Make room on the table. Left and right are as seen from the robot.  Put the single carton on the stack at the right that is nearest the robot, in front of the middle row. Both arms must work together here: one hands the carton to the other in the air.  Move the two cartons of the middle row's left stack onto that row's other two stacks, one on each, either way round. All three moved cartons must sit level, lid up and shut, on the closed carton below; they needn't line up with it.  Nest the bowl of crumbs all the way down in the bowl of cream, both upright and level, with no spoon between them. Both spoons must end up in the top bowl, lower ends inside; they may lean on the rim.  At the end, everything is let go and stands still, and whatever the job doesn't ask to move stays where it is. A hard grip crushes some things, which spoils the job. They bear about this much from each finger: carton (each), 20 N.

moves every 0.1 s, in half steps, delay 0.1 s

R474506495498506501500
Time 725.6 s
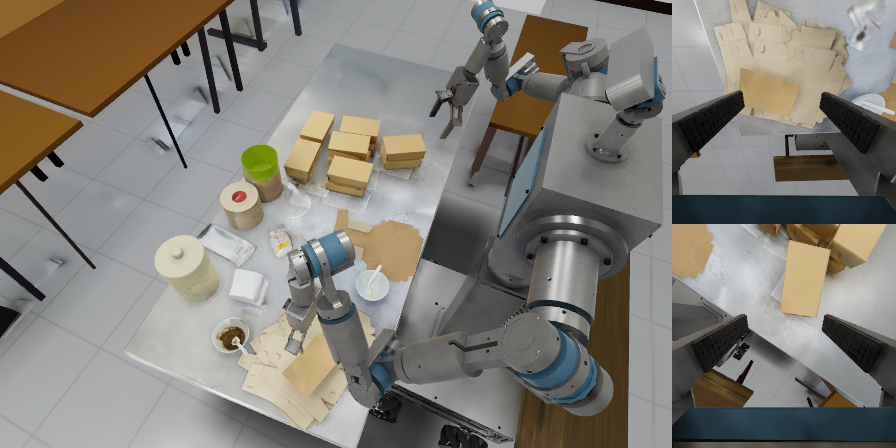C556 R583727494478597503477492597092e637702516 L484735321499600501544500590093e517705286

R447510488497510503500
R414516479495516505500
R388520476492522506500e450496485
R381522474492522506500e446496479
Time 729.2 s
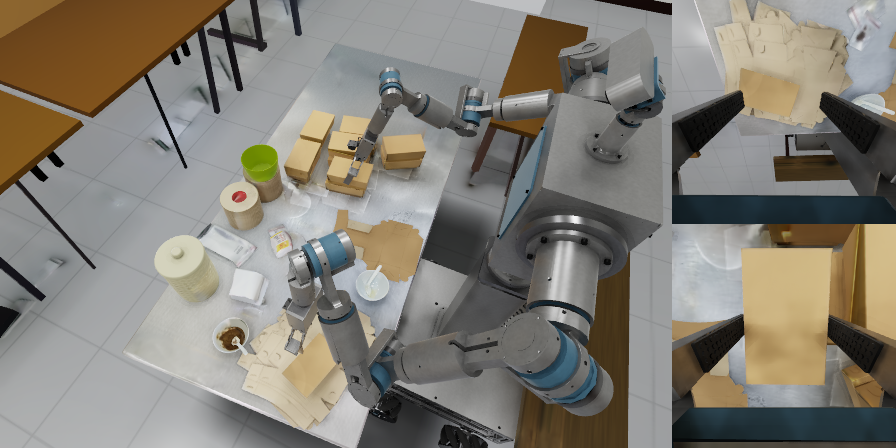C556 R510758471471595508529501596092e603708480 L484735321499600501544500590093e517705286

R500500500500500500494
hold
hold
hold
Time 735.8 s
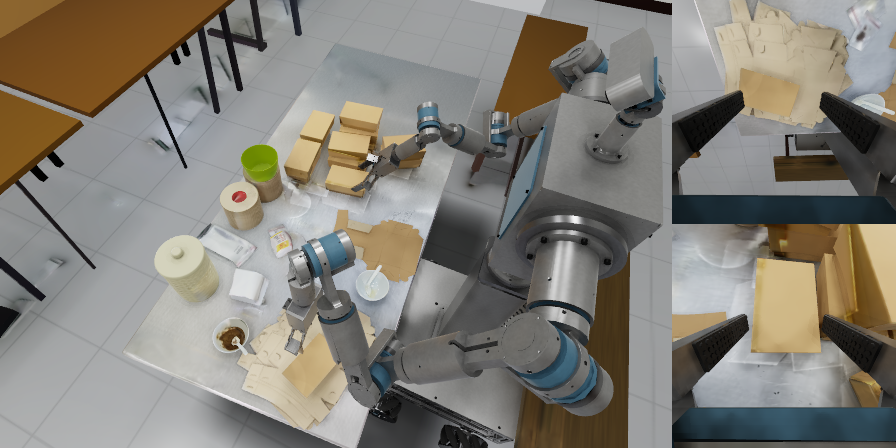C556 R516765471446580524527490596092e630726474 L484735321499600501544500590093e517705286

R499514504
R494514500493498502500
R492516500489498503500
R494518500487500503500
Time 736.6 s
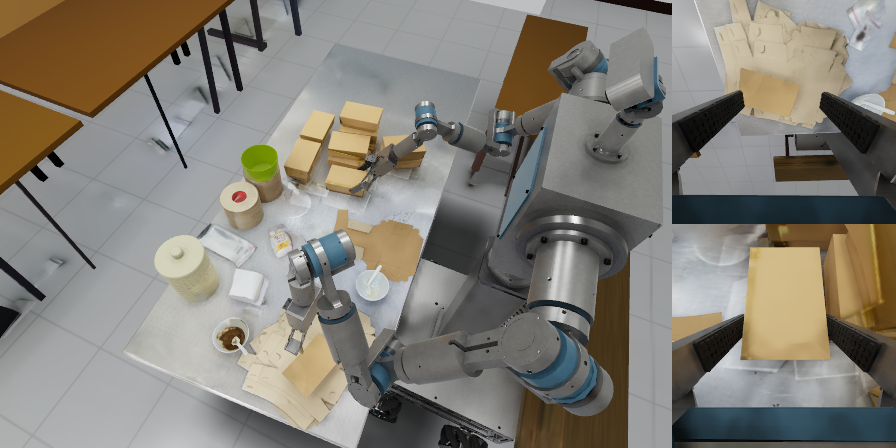C556 R514771472443581515527500596090e635727476 L484735321499600501544500590093e517705286

hold
hold
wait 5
R501474498500500500495
R499448496500500500507
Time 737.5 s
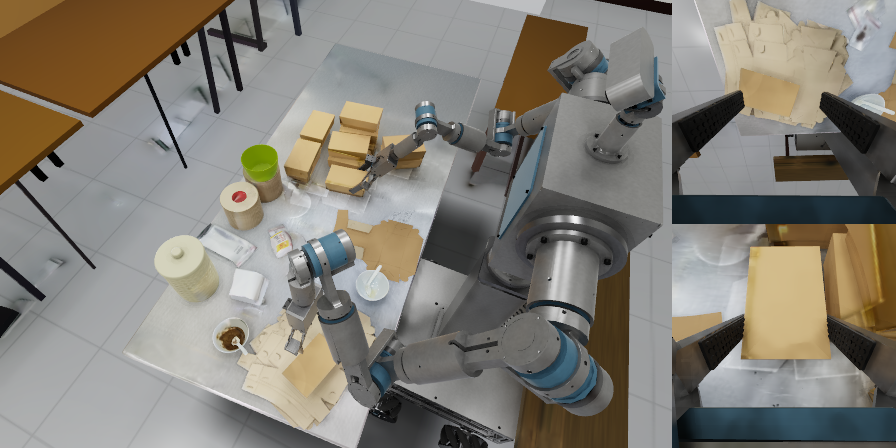C556 R514770473444581515527500596089e634727476 L484735321499600501544500590093e517705286

R497418495
R497398495
R495392511
R498394524
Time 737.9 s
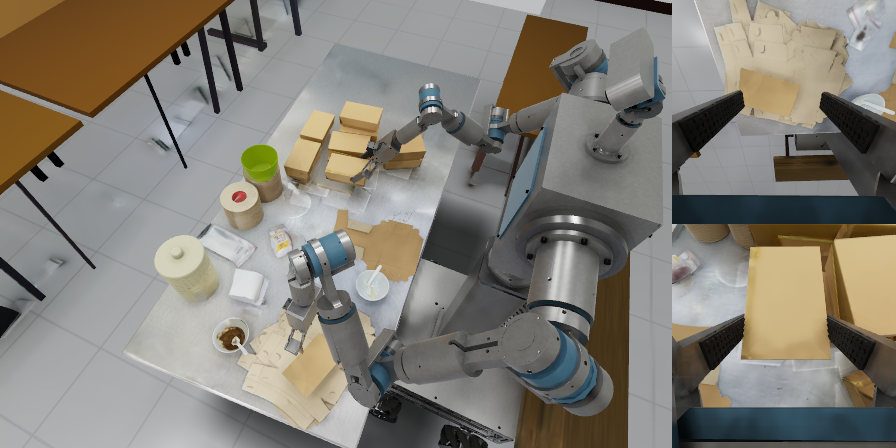C556 R514752472444581515527500596088e626723478 L484735321499600501544500590093e517705286

R501414558500502500500
R501434589500504500500
R504466609
R505492613500504500500
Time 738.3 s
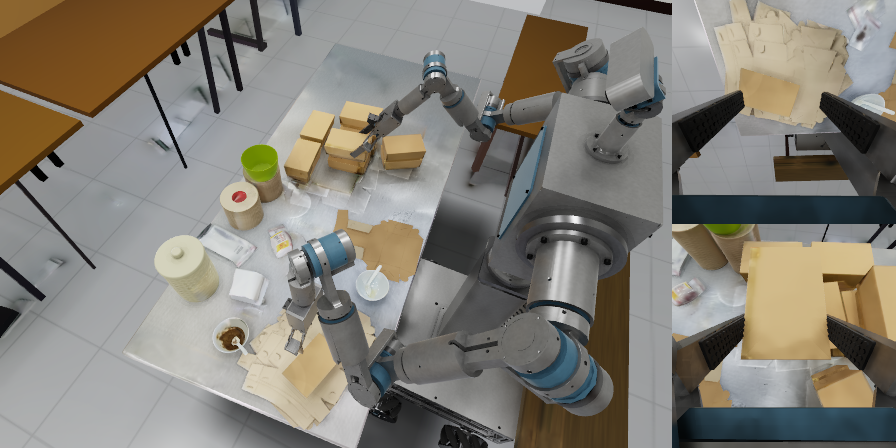C556 R514735486444581516528500596088e618717485 L484735321499600501544500590093e517705286

R504524578
R500546537
R503540513
R501526504
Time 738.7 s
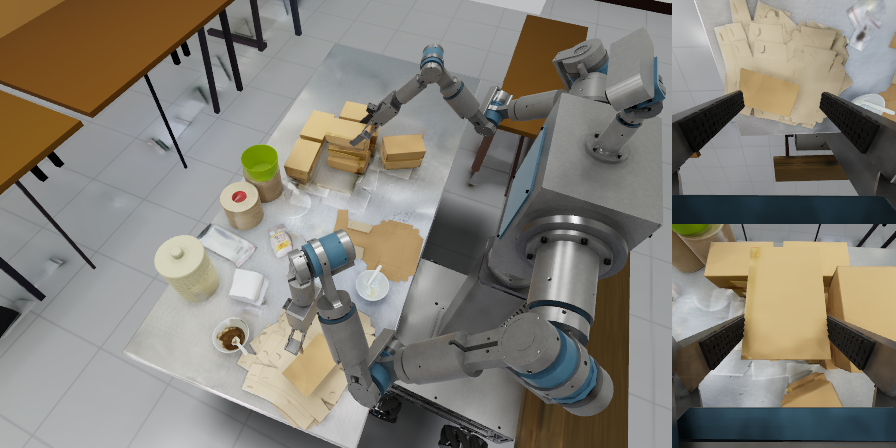C556 R515741500444581517529500596088e624717490 L484735321499600501544500590093e517705286

R500512500
hold
hold
hold
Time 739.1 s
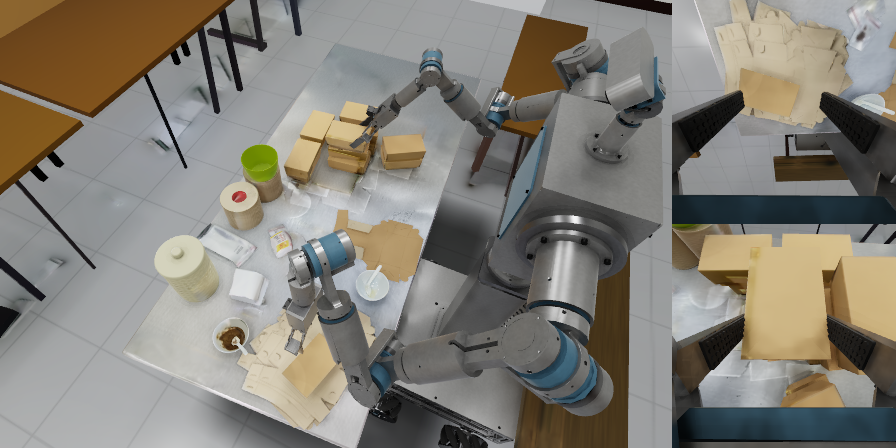C556 R514743500444581517529501596088e625718490 L484735321499600501544500590093e517705286

R500500500500500500514 L497506497499490498500
R500500500500500500506 L495512495499478498500
R509484496500500500505 L492518490499464496500
R520470493 L487524486498454493500e501502488
R529458491 L487526486496452493500e500500484
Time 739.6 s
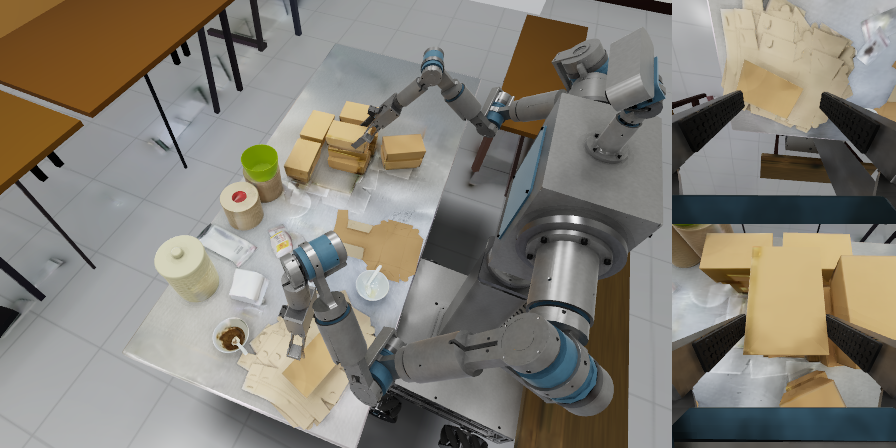C556 R516741500444581517529500596092e625717490 L483738320502600500523500597093e518706287

R534450488 L488528484496452493500
R534446457497486495500 L488530484498450493500
R536448429494474490500 L486528484498448493500
R524462403493464488500 L486528484496448493500
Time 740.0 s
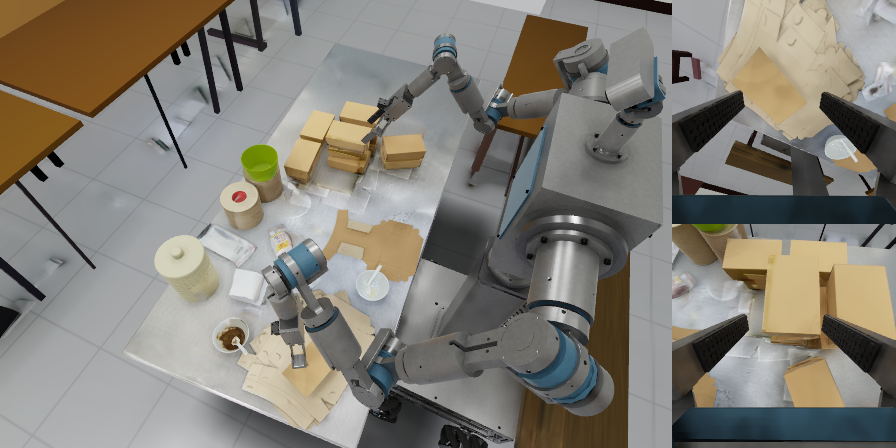C556 R524731493446583512522501597092e621714492 L480744316507600499485502599093e519706286

R512476385491456485500 L487528486496448493500e502500494
R509480380491452485500 L487528486498450493500e500500492
R510480378490452485500 L486528484498450493500
R510480378490454483500 L490532483498450493500
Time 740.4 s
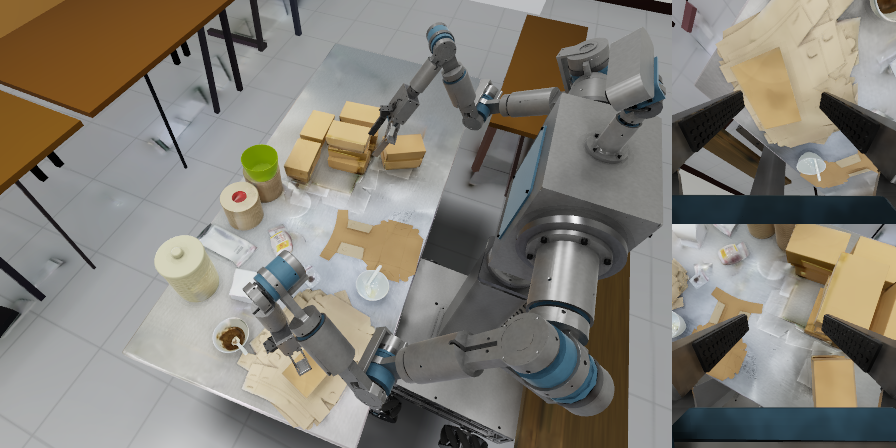C556 R527725469455589489489507599092e609708489 L477750313513599501447506585093e520707286

R510480376492452483500 L494534482498452493500
R510480378491452485500 L508540479497468495500
R511480383490454485500 L519544476499486498500
R510484409493464488500 L517532482
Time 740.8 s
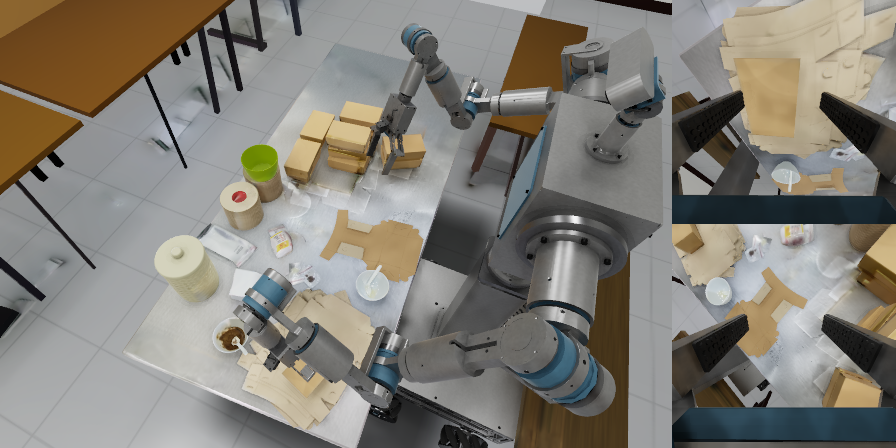C556 R529721443474592470456517588092e597701481 L477758309516599503425510566093e523710286

R505488435496474493500 L511518489
R502494468497488495500 L506512493e505504483
R500498492e495500480 L505508497e503502482
Re498504485 L502504499
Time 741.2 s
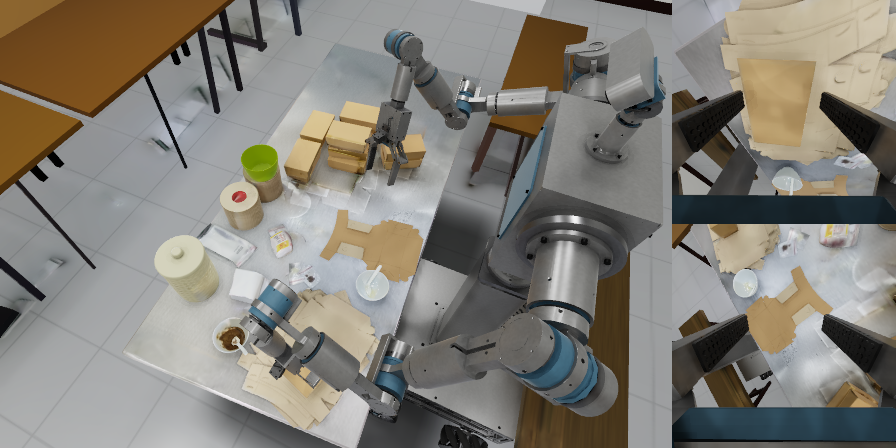C556 R530719431484592463444522580092e591696475 L479762306517599503424511564093e526713283

hold
hold
hold
hold
